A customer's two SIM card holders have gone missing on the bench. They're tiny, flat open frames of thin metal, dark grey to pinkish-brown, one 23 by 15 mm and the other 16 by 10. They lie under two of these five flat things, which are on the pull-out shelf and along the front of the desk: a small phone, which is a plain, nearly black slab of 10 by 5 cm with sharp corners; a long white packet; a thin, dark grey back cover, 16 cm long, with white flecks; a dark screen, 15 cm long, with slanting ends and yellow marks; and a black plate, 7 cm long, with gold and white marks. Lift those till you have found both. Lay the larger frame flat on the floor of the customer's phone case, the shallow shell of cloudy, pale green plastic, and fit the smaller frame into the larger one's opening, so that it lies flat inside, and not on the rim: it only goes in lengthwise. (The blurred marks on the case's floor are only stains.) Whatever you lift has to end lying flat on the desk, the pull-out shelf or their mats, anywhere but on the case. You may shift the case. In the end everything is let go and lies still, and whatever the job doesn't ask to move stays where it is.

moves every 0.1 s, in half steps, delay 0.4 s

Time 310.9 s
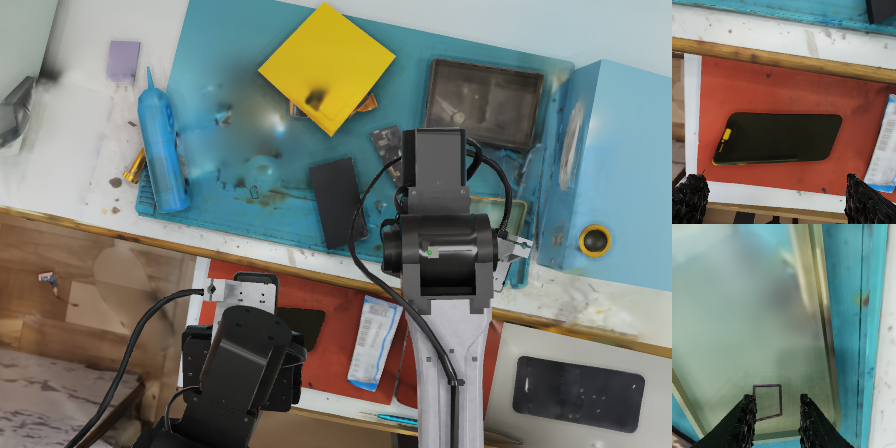C597 R518700226500600494469495405023 L474679199501599516600501493068

R499498518508502501500
R501498518508502501500
R501498518508502501500
R501498518508502501500
R501498518508502501500
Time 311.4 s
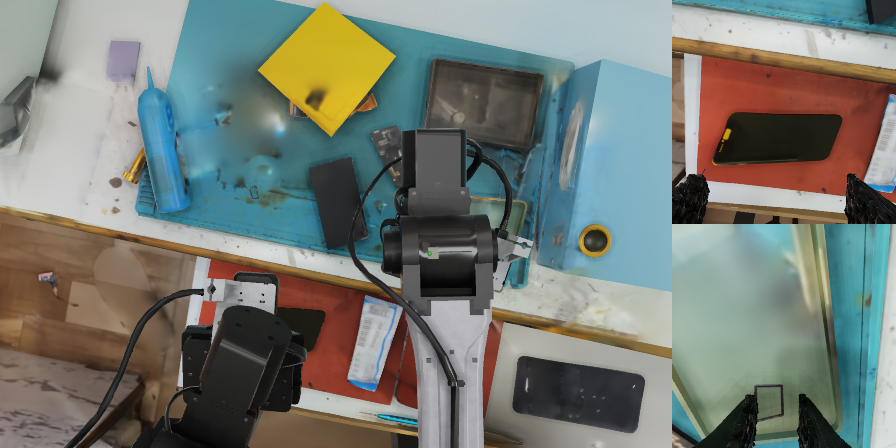C597 R518700226500600495469495405023 L474679199501599516600501493068

R501498518508502501500
R501498518508502501500
R501498518508502501500
R501494516508502501509 L476498500500494500500
R501490514508502501509 L453498501500486500500
R501468516512496500506 L406500499500474500500
R502444520516492499500 L375500497500466500500
R494428521518476499500 L357500494500462500500
R484416521518460497500 L355500494500464500500
R455432510512428490500 L361502495498468498500
R428456495503400483500 L367504496498470498500
R408480487496378478496 L388504498498476498500
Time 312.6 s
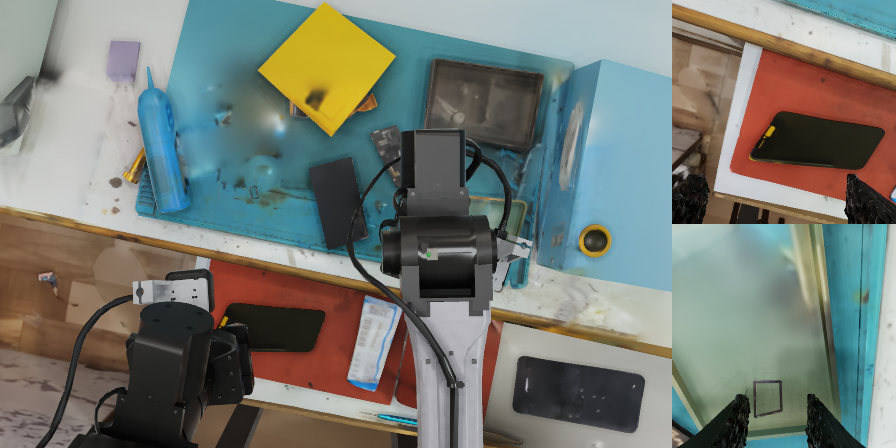C597 R517697228500600498470498404031 L454679200497599516599501516068

R407486491498368476500 L403504504498482498500
R414492496499366474495 L431504511500490498500
R423502500499366474500 L446502516500494498500
R420502509506366477500 L471500518
R414502518510364480500 L486498521
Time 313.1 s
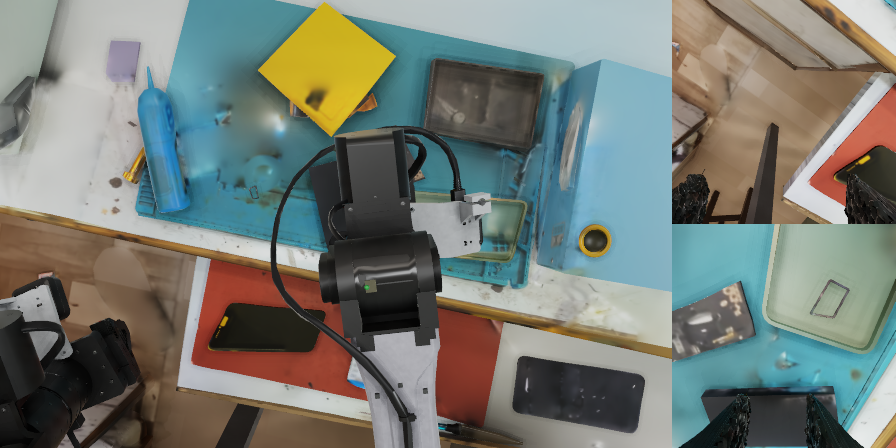C597 R502688232504599511526510404028 L427679197493599514590500543068

R409502523513362483500 L493498520
R404500522516362485500 L495500519
R412498520514376487500 L495500519
R420502519512388490500 L495500519
R440516517507412495500 L495500515
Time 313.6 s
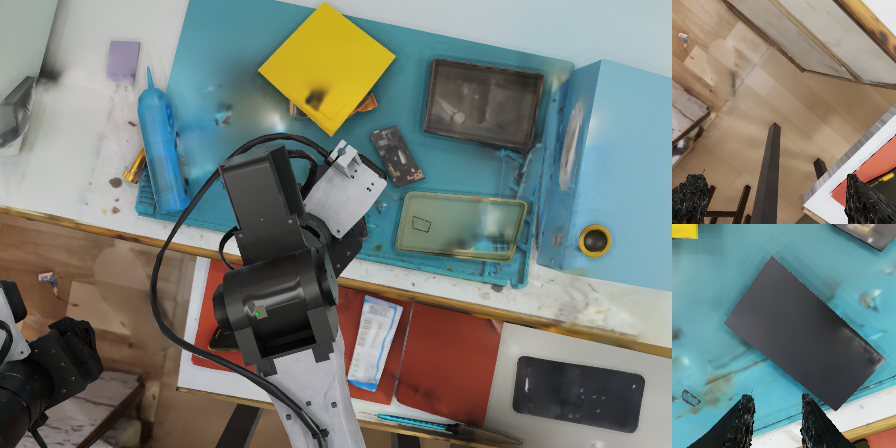C597 R485688231504598517588504452026 L421679196493599514588500547068

R454526517506434499500 L498500509
R468534514504456501500 L499500504
R475542509503472504500
R477526506501482506500
R477504508506488509500
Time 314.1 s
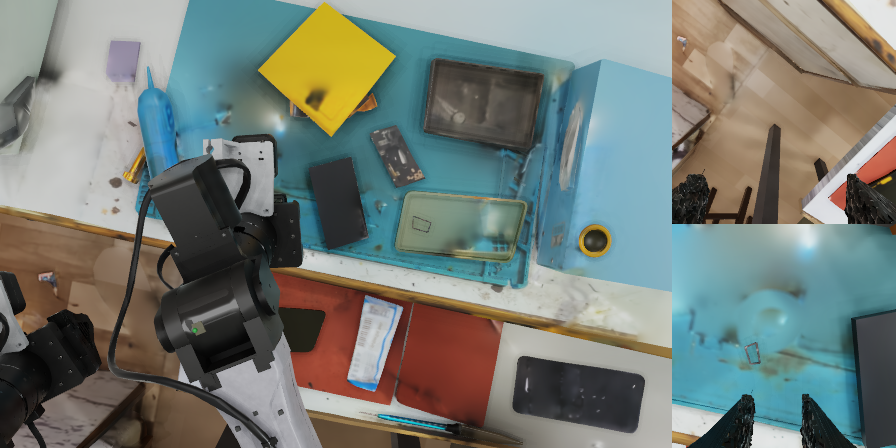C597 R473689233499597524599498512026 L421679198493599514589500545068

R476486513508490509500
R479486508506492509500
R481484506503492508500
R480484504503492508500
R481484506505492507500
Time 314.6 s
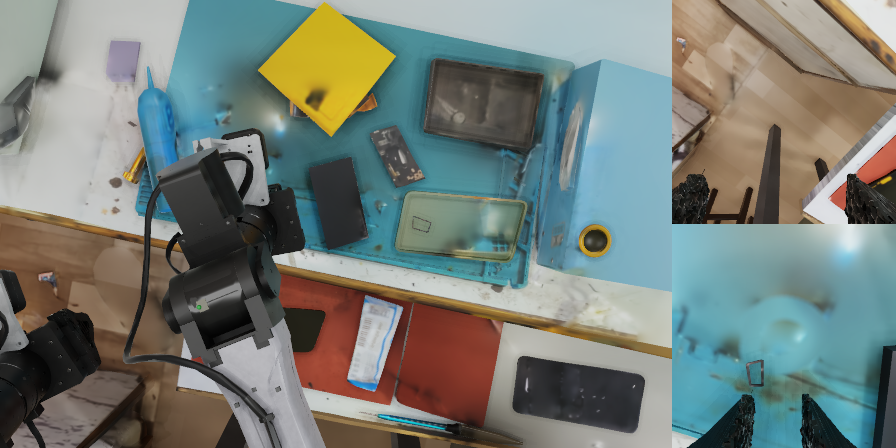C597 R473697233499597522598496520026 L421679199494599514589500545068

R485484505505494505500
R489486506505498505500
R496486503
R499486504
R500488502
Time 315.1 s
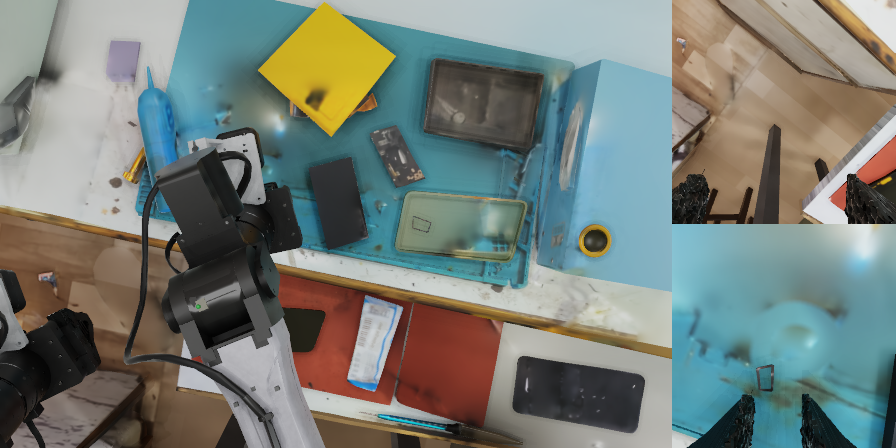C597 R471697233496597523597499523026 L420679199493599514589500545068

R502488502
R502488502
R502488502
R502490500
R502492500
R502494500
hold
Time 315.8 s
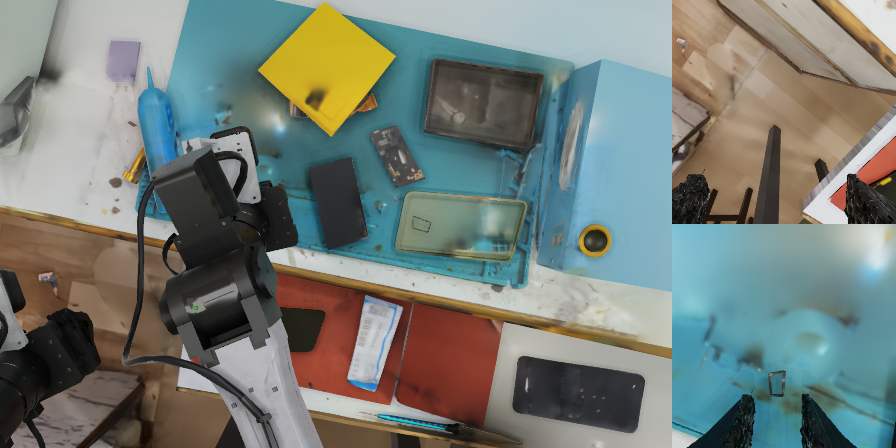C597 R470696234495597523597500524026 L420679199493599514589500545068

R504508499
R504508499
R504508499
R502508500
R502508500
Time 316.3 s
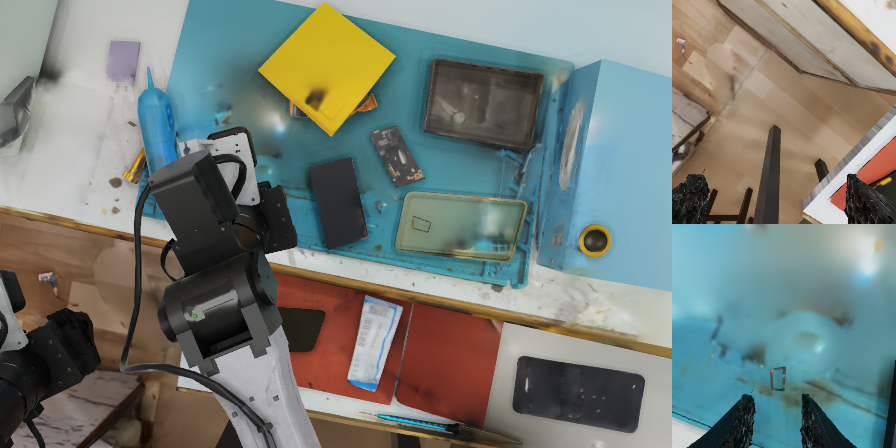C597 R470694234494597525597500523026 L420679199493599514589500545068

R502508500
R502520500498504498500
R500534500496506499500
R500540500496506499500
R500544498496506499500
R499546496495504497500
R500540498
R500532500
R500532498
R499532496
R501528496
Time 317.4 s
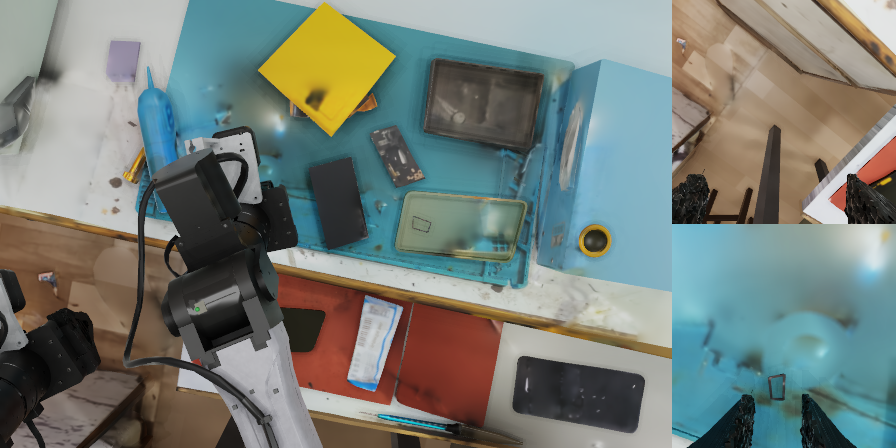C597 R470697234494597525598500521026 L420679199493599514589500545068

R499524496
R501524496
R501524494
R501522494
R499516496
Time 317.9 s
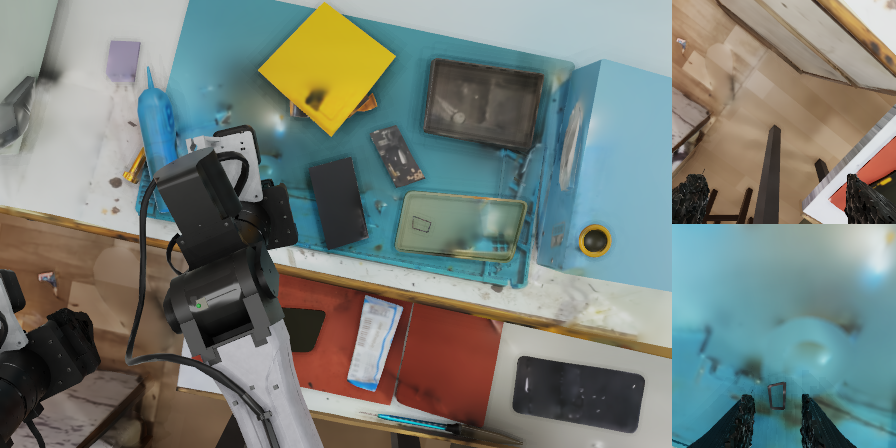C597 R470698235494597525598501521026 L420679199493599514589500545068

R500512498
R500510500
R502510500
R504510499
R504510499
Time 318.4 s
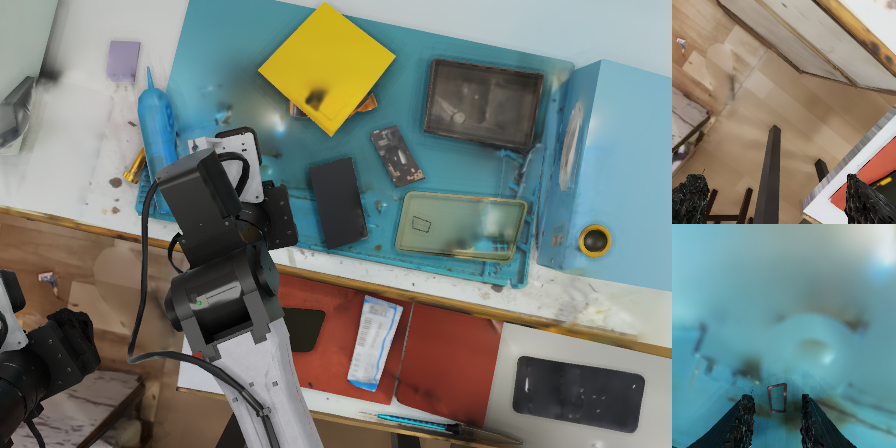C597 R469700234494597524598500521026 L420679199493599514589500545068

R502510500
R502510500
R502508500
R502508500
R502508500498500500495
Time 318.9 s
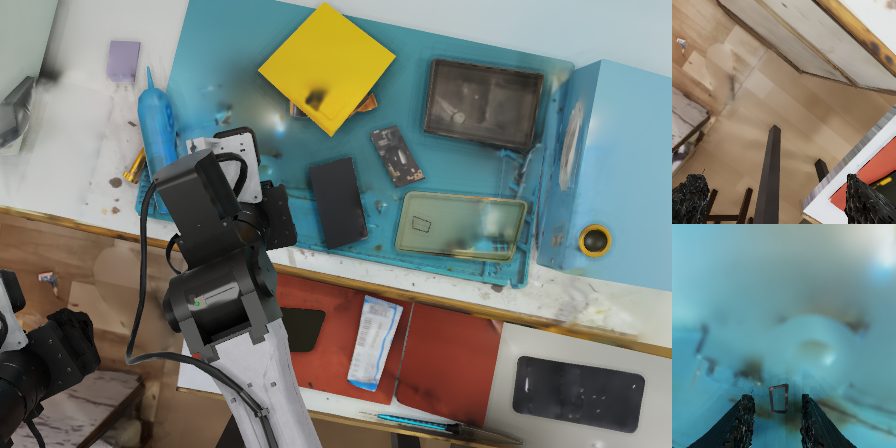C597 R469700234495597525598500521025 L420679199493599514589500545068

R502508500498500500495
R502508500498500498495
R504508499498500498495
R504508499498500498495
R506508499498500498495
R504506499498500498495
R504506497498500498495
R504506497496500499495
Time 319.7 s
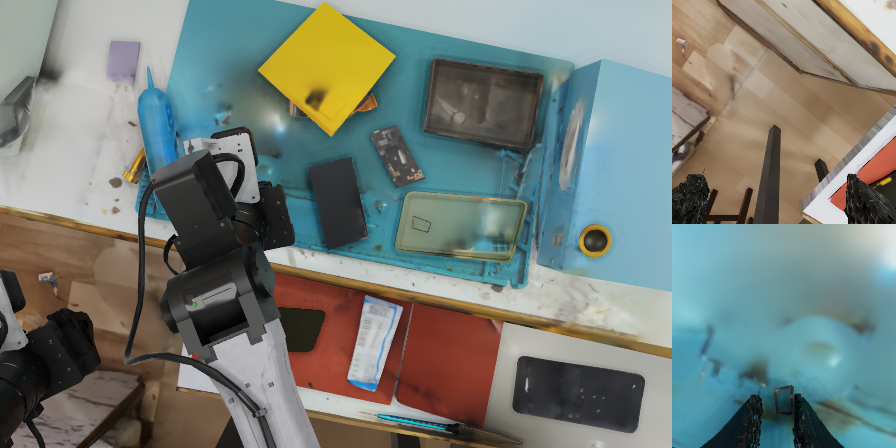C597 R469700234495597525598500521017 L420679199493599514589500545068

R506506497496500499495
R506506497
R507506495
R507506495
R507506495
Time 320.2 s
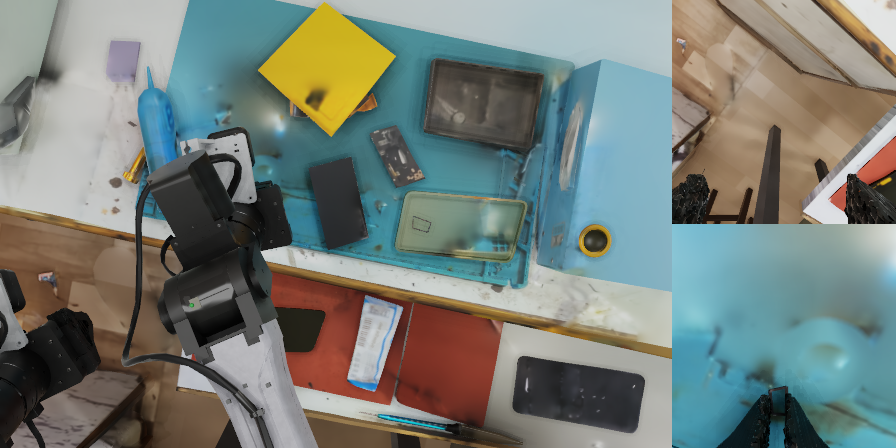C597 R468700234494597525598500521008 L420679199493599514589500545068

R507506495
R507506495
R507506495
R507506495
R507506495
R507506495
R507506495
R507506495
R507484495498500498500
R507462495
R517436493500494500500
R527410491502488502500
R574414480502462502500
R616420477505436503500
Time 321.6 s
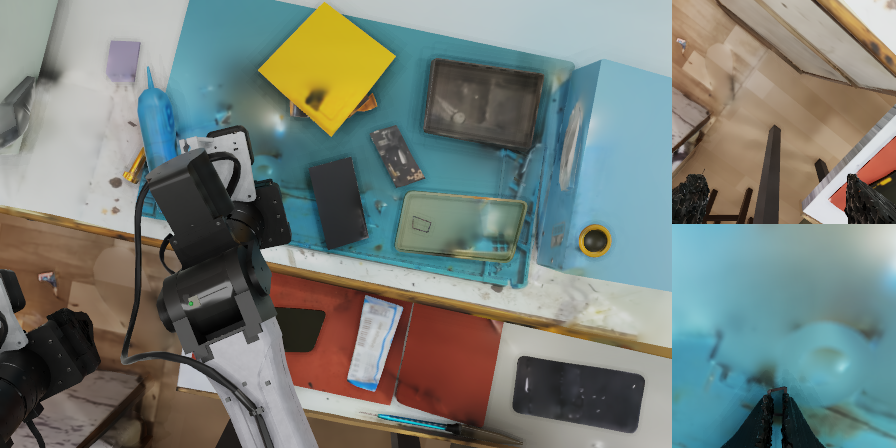C597 R468700235495597525598500521008 L420679199493599514589500545068

R649426468503416506500
R649416481512402512500
R634418485517392515500
R620426480517388515500
R599432476515394514500
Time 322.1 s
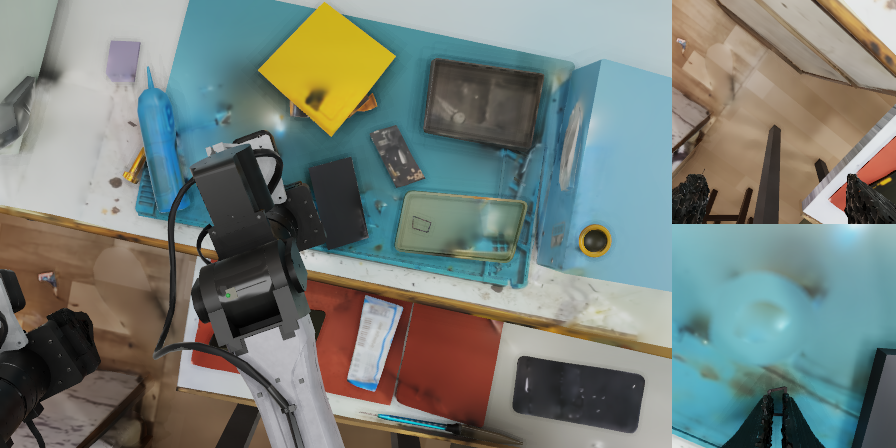C597 R485699230495599514592499539008 L420679199493599514589500545068

R583434466513402514500
R549442469510420512500
R526454475508434513500
R502474477506454513500
R488488482505470513500
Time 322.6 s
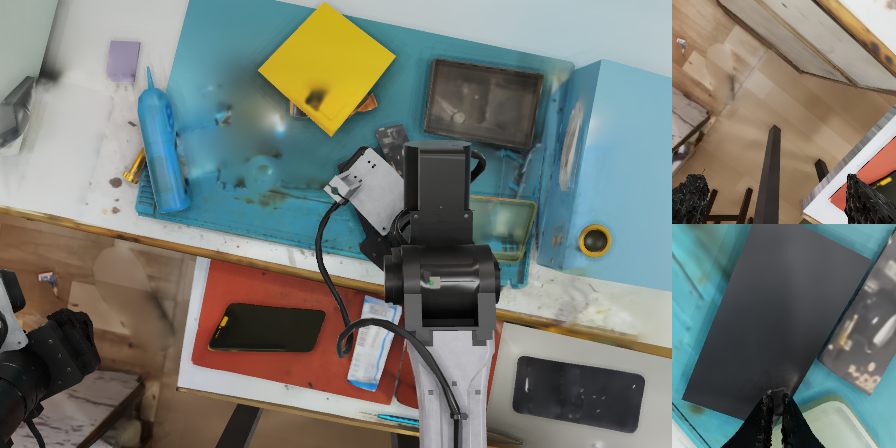C597 R518696228484598510556501583008 L420679199493599514589500545068

R483488483503482514500
R485484486502490512500
R487474494506494511500
R487472496506496511500
R487472496506496511500
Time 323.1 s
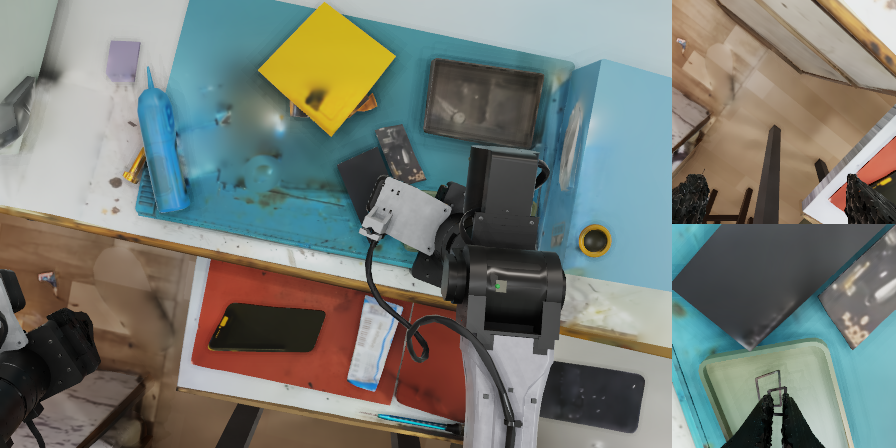C597 R521696226481598506537501593008 L420679199493599514589500545068

R487472498506496511500
R489472498506496511500
R493474497505498507500
R495476497505498505500
R498476498
